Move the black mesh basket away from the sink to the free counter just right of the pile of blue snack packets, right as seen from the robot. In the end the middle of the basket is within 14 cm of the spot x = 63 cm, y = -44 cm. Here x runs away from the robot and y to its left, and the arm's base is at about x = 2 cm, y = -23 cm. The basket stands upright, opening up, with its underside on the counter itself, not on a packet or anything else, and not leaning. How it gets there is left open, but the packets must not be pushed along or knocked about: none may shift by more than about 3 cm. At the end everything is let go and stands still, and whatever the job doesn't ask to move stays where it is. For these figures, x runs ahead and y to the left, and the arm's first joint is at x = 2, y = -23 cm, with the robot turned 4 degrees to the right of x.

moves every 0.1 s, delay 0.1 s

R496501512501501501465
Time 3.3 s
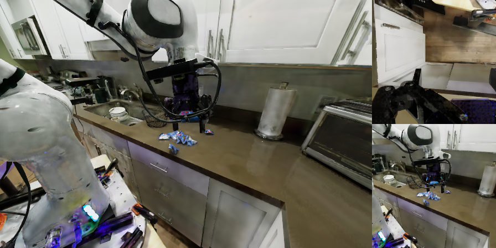C526 R501548330507596471415521549088e393450296

R493502524502501501465
R488504538504502502466
R486504548505503503482
R485505553505503503500
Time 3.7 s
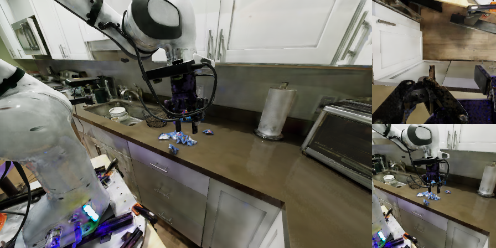C526 R499549335506596474415519549054e394450296

R491503540503503502500
R492502540503503502500
R492503543504504503500
R490503549505504503500
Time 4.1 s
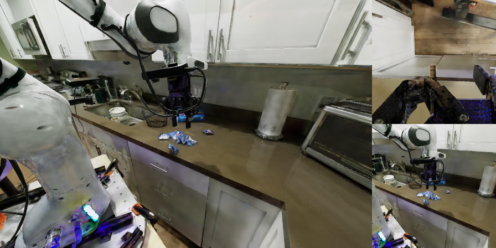C526 R494550347504597477415515551053e397449297

R493502540504503502500
R493503541504503502500
R491503544504503503500
R489503550505504503500
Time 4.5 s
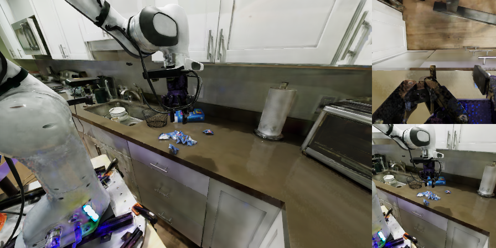C526 R491551357501598481416511553053e400448300

R492502541504503502500
R492503542504503502500
R491503545504504503500
R488503551505504503500
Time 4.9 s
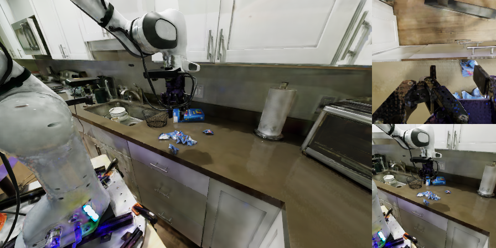C526 R488552368499599485417508555053e404447303

R491502541504503503500
R491503542504503503500
R490504545504504503500
R488504551505504503500
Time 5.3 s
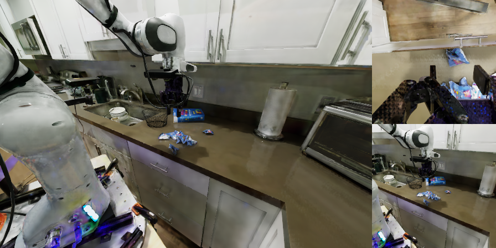C526 R485553379497599489418504557053e407446306

R491503541504503502500
R491503543504503503500
R490503545504504503500
R488503551505504503500
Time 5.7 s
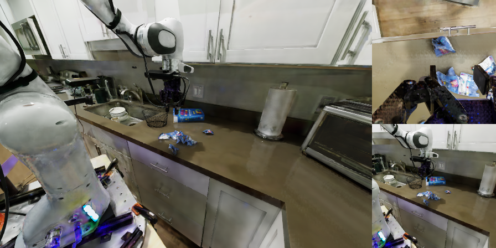C526 R482554390495600492419500558053e411445311

R490502542504503503500
R489503543504503503500
R489503546504504503500
R487504552505504503500
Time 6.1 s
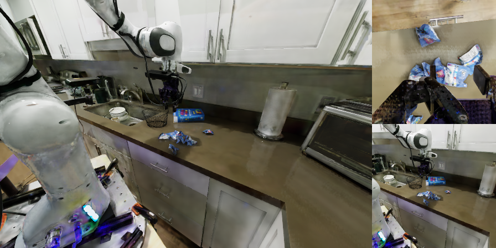C526 R479555401493600496420496560053e414445315

R490503542504503503500
R489504543504503503500
R489504545505504503500
R487504551505504503500
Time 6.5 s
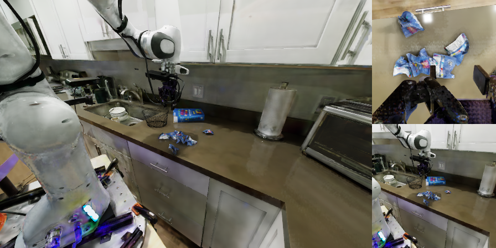C526 R476556412491600500421493561053e418445321

R489503542504503503500
R488505543504503503500
R488507546505504504500
R487509551505504504500
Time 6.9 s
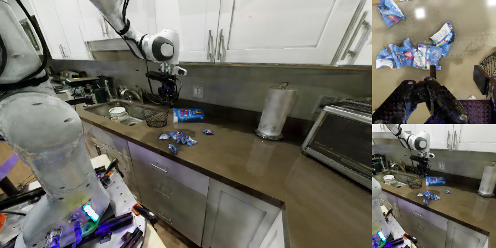C526 R472558423489599504422489562053e421446326

R489507541504504503500
R489510543504504503500
R488512545505504503500
R487513547505504504500
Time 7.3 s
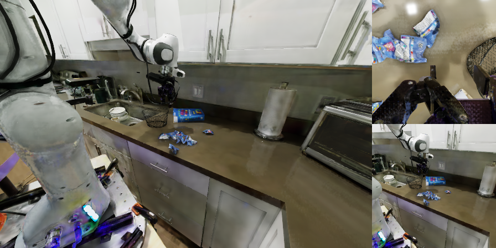C526 R469560433487599508424485563053e424447332

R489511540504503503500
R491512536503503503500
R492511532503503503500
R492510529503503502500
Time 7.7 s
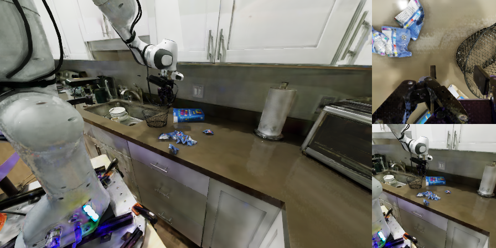C526 R467564443485598511425482564053e427449338

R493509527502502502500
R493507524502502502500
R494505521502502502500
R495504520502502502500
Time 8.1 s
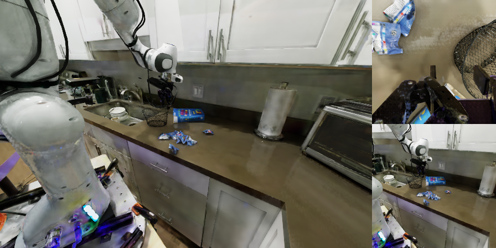C526 R465568448485598512425481564053e429451342

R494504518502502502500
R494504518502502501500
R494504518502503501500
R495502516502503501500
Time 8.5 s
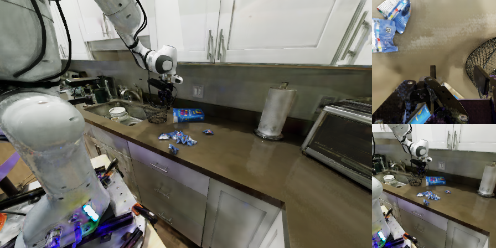C526 R465569450484598513426480564053e430452345

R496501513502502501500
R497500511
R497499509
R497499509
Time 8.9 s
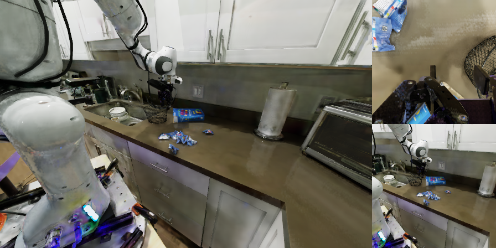C526 R464570452485598513426480564053e430453346

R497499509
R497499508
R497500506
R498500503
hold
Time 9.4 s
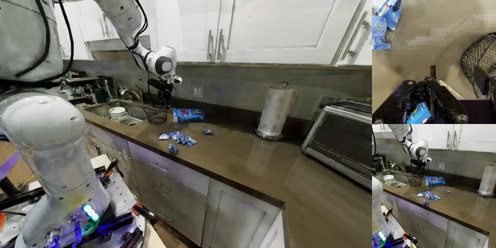C526 R464570454484598515427478565053e430453346

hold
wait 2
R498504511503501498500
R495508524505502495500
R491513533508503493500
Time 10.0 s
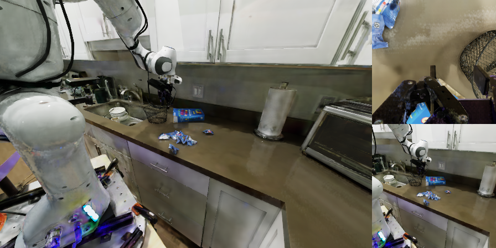C526 R464570456485597517427478565053e430453347

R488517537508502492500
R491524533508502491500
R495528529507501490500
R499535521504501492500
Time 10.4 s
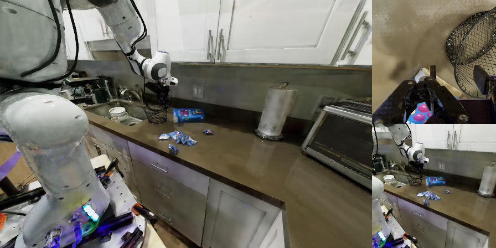C526 R460574468492596527429475566053e430456352

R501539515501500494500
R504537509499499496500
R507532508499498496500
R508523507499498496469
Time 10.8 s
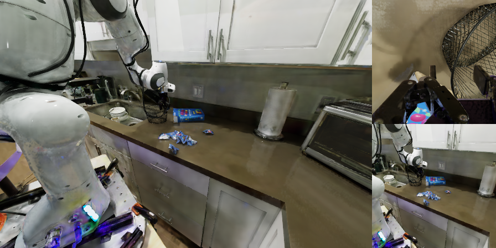C526 R458585473495595530429475566053e432461359

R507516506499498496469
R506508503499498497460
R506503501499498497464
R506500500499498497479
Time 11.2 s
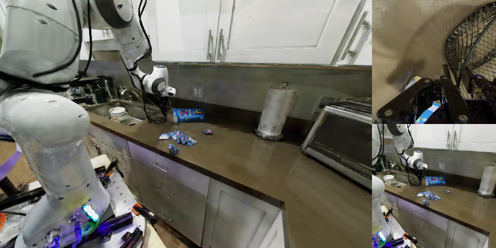C526 R458590475495595530429476566018e434464363

R506499499499498497488
R505499498499498497500
R505499498499498497500
R505500498499499497500
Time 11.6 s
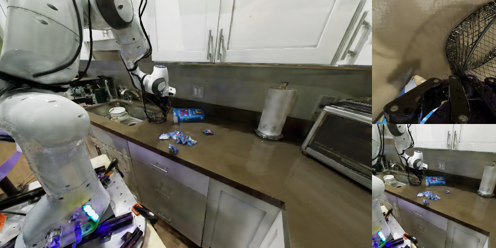C526 R458590475496595530428476565005e434464363

R504500498
R502500498
hold
hold
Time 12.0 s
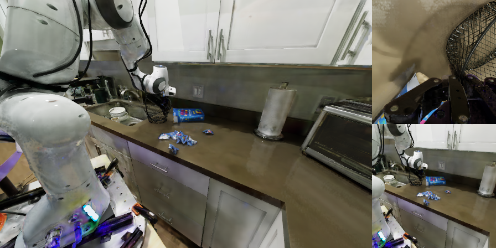C526 R460590475497596529427478565005e434464363

R500493498
R500485498
R499468498
R499451498
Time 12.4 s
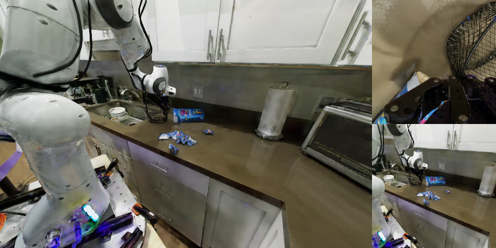C526 R460590475498596529427478565005e433463363

R500437495
R502430492
R512438481
R522449472
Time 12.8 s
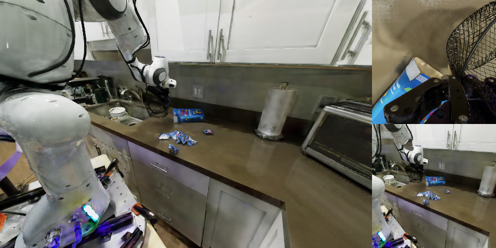C526 R461576476498596529427479565005e432460358

R519468474
R511483479
R501492486501498502496
R494495491501497502496
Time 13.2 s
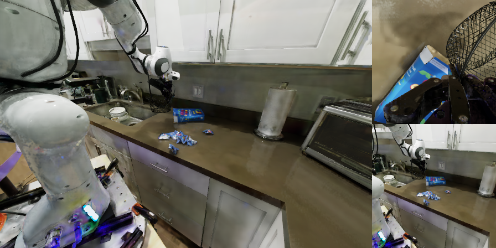C526 R468566471500596528429480567005e430456352

R493494494501497502496
R494493496502498502496
R497493498
R499496499
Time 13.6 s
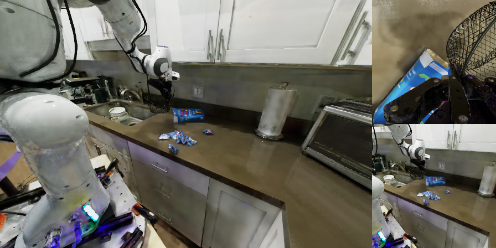C526 R466566469498596529427479565005e430455350

hold
hold
R500502502
R500502502
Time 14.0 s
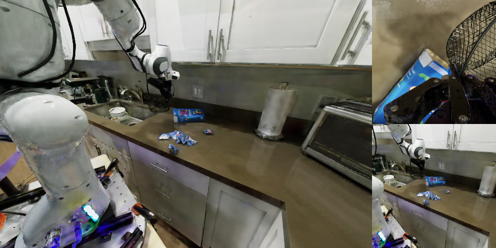C526 R466565469497596529427478565005e430454349

R501501502
R501501502
R501501502
R501501502
R501501502
R501501502
R501501502
R501501502
R501501502
R501501502
R501501502
R501501502
R501501502
R511501495
R520501487
R531501478
R537501470
R538500465
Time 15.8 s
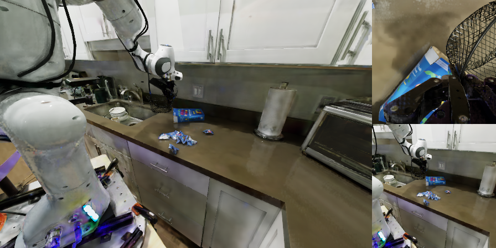C526 R472565466497595530427477565005e431454348

R526499471
R523496469
R522494467
R526493463
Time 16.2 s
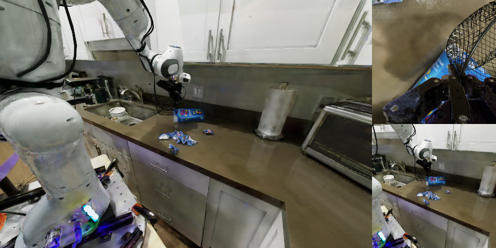C526 R484567459497595530427477565005e433454347

R520492467
R521492465
R521492464
R525493460
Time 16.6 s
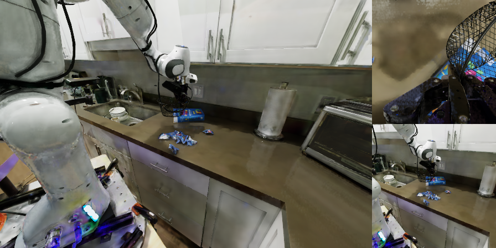C526 R493567452498595531427477565005e435453344

R518493465
R519492465
R520492465
R523492462
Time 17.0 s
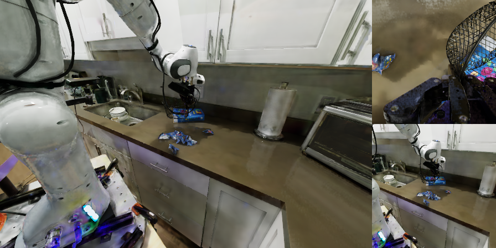C526 R503567445498595531427478565005e437453342

R517492467
R518492466
R519492467
R523492464
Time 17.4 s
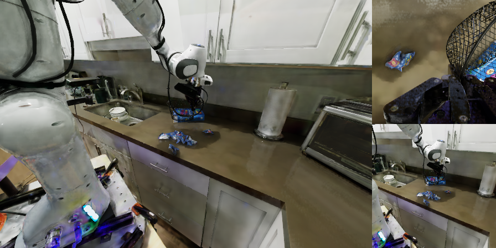C526 R512567436499595530427478565005e438453341

R517491470
R520491470
R521490471
R526491469
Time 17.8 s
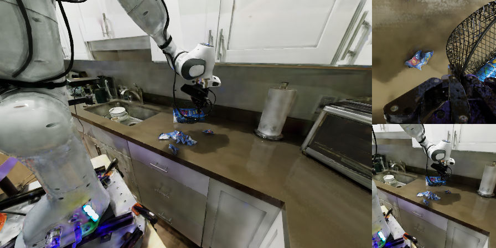C526 R520567428499595530427479565005e440453339

R520492475
R522494474
R524495475
R529497472
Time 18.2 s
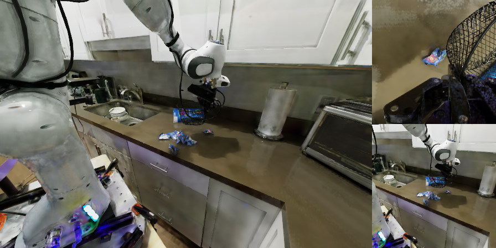C526 R528566420499595530427479565005e441453337

R524498478
R527500477
R528501477
R532501474
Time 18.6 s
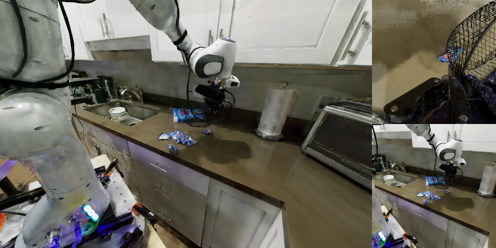C526 R537565412499595530427479565005e444454336

R526500480
R527500479
R529500478
R532500474
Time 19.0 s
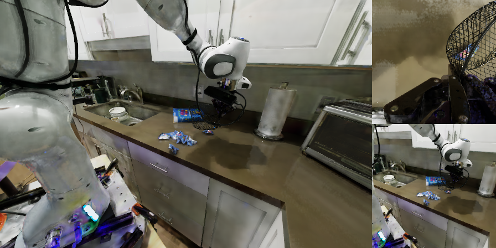C526 R546565404499595530427479565005e448455336

R526500479
R528500478
R529501478
R533501475
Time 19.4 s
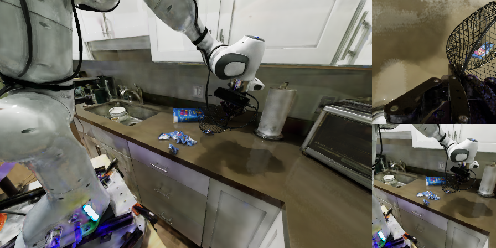C526 R556565397499595530427479565005e453457335

R526501479
R527508479
R527515480
R529521478
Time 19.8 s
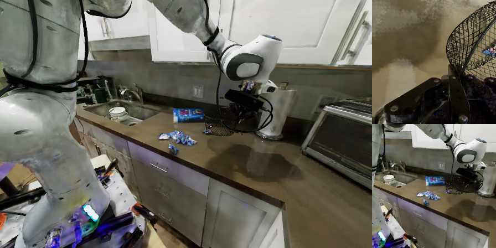C526 R564566389499595530427479565005e458461335

R522518483
R516526487
R510530493
R507532496
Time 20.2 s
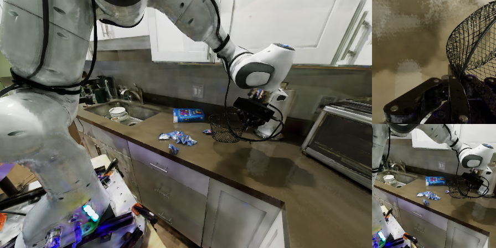C526 R571573384499595530427478565005e464465335

R507531497
R506522498
R504517499
R503513500
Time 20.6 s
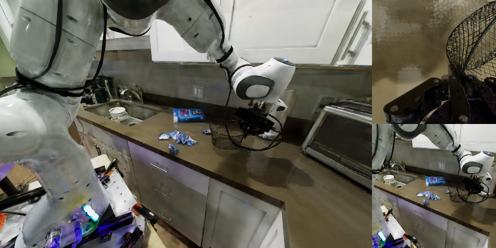C526 R573583382497595530427478565005e469469337

R502511501
R501510501
R501509501
R500509501
